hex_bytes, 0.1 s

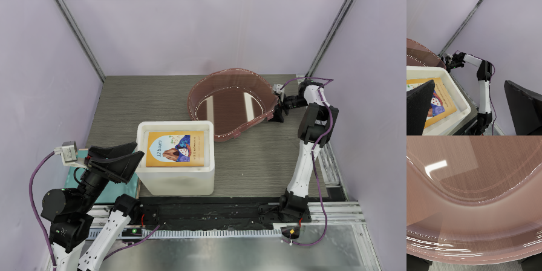R 322 916 661, -80 57 20, 27 5 96, 89. L -195 528 264, 56 -34 76, 44 -65 -62, 89. Camera 948, -2 87 50, 100 2 0

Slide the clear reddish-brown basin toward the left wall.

8697CE8957EC81580F000800800800800800800000
